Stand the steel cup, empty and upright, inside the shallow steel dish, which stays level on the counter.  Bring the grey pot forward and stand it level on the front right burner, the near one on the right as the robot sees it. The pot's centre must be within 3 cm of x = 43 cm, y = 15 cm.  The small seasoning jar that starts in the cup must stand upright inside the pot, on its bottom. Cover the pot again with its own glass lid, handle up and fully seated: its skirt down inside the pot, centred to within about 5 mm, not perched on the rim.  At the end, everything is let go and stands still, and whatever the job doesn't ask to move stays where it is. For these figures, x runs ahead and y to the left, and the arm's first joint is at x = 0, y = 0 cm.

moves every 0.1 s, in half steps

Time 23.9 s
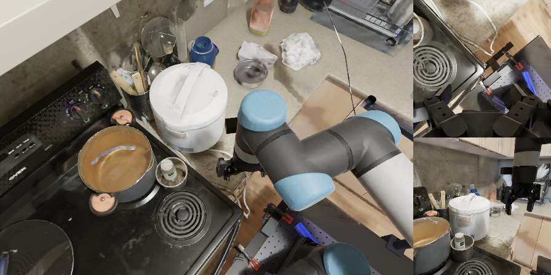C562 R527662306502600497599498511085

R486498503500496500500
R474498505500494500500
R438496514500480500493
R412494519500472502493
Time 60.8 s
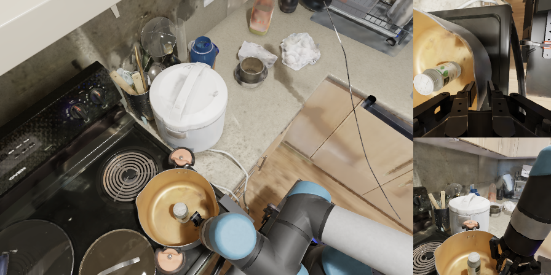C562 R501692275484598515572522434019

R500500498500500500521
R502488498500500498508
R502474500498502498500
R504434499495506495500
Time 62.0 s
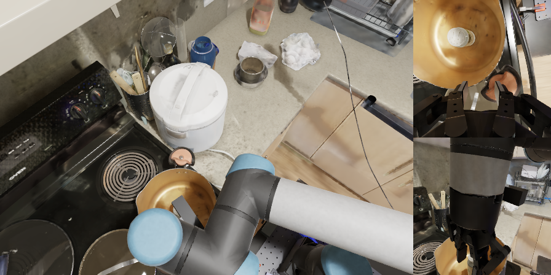C562 R476670267491599508558512419040

R358510448490524490500
R362526449490524490495
R366542450490524490495
R386570457492520491495
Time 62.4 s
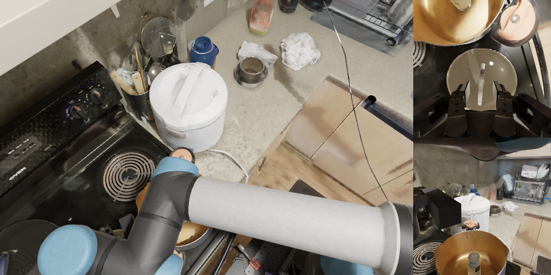C562 R448674258497600503544504410035

R403586462495516493500
R438576475497510494500
R460556481497506496500
R486528492
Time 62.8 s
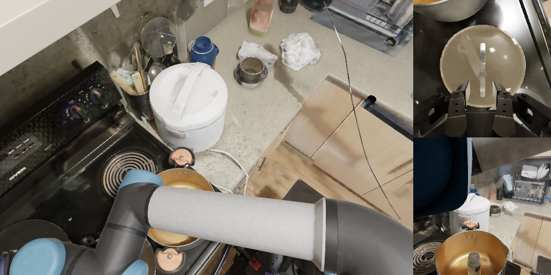C562 R436685254499600501538501408035

R495518495
R502508498
R504508497
R504506497
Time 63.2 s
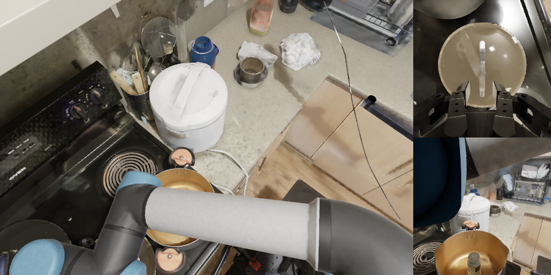C562 R436686253499600501538501408035

R502504498
hold
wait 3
R502512500
R500524500
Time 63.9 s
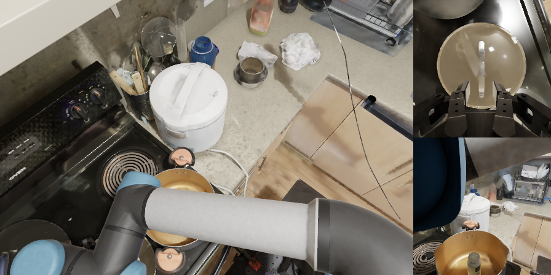C562 R436686253500600501538501408035

R498554502
R496574503
R498578502
R500564502
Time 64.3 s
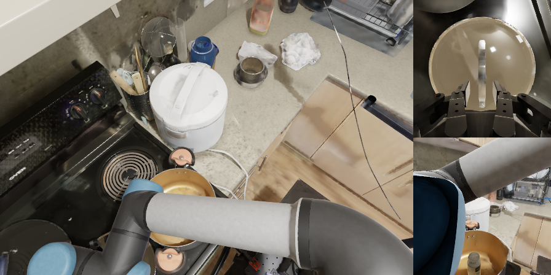C562 R435698253500600501538501408035

R500544502
R500534502
R500518502
R500510502
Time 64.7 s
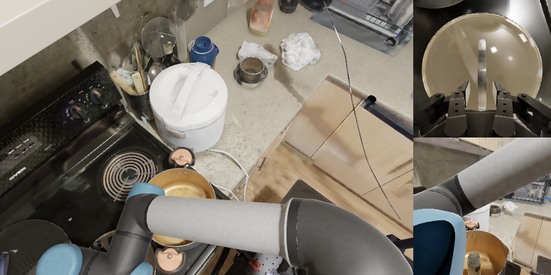C562 R435704253500600501538501408035

hold
hold
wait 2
R500500500500500500466
R500500500500500500466
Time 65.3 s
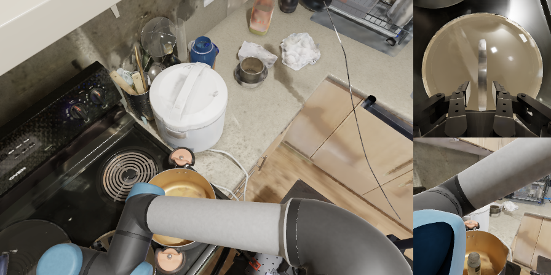C562 R435704253500600501538501408026

R500500500500500500467
R500500500500500500482
R502486500500500498488
R502474500500500498488
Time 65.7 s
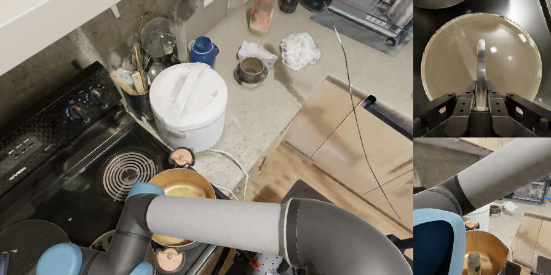C562 R436703253500600500538500408012

R500432500500500500488
R496400501
R496362501
R496352499
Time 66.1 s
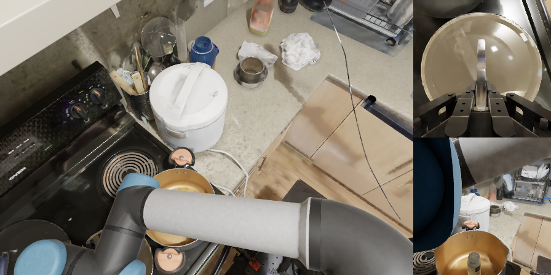C562 R436687253501600500538500408012

R498342500
R500344502
R523368522
R544394540
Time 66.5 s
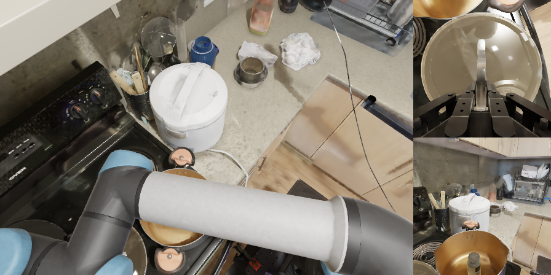C562 R438663255501600500538500408012

R578438568
R597464581
R612486594
R610488595
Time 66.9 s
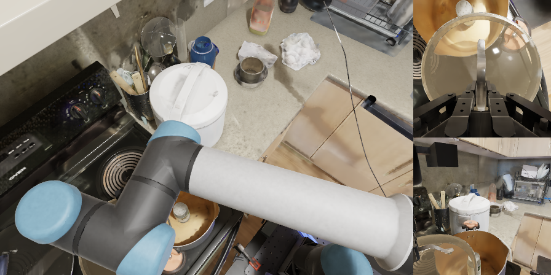C562 R455658270501600500538500408012

R610492595
R610492595
R605494588
R595498581
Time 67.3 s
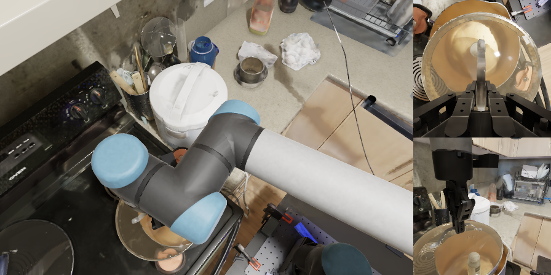C562 R474658287500600500538500408012

R568500556
R546500540
R520498517
R509496506
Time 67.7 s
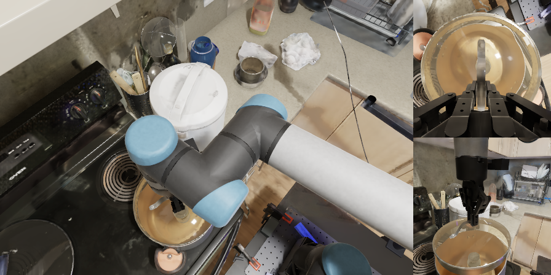C562 R482659293500600500538500408012

R500494500
R500494500
R500494500
R500494500
R500496500
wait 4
R498510500
R496520499
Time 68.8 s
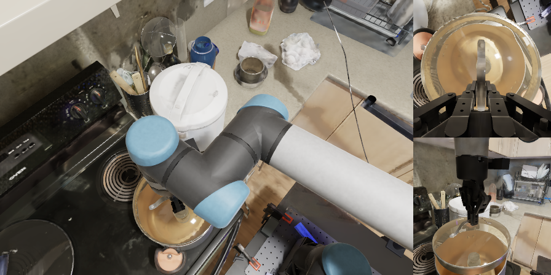C562 R481659293500600500538501408012

R496538499
R496550499
R498550500
R500540500
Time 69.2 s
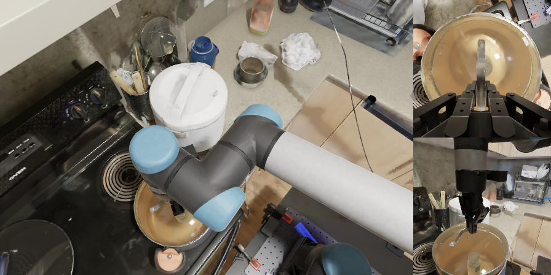C562 R481666293499600501538501408012

R502534500
R502534498
R500532500
R500530500
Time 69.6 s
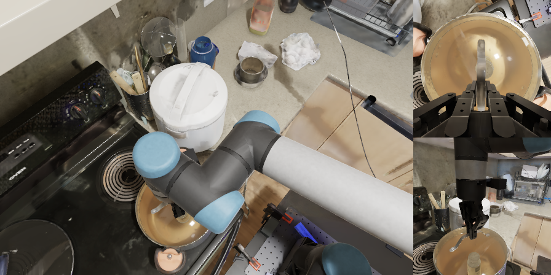C562 R481670293499600501538501408012

R502520500
R502514500
R502506500
R502506500
R502506500
R502506500
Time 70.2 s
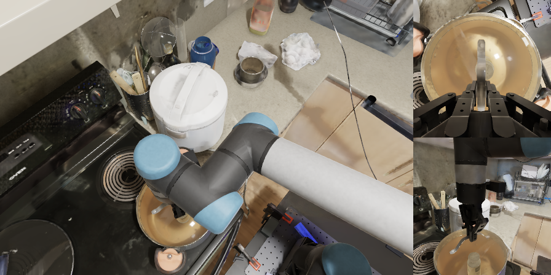C562 R481672293500600501538501408012

R502504500
hold
hold
hold
R500500500500500500533
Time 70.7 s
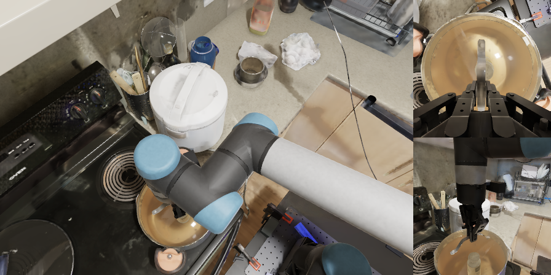C562 R481672293500600501538501408012

R500500500500500500533
R500484500500500500533
R500468500500500500521
R500428500500500500508
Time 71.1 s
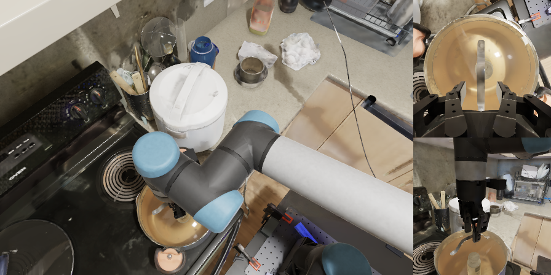C562 R481669293500600500538500408045

R500400500
R498404500
R498430500
R498468500
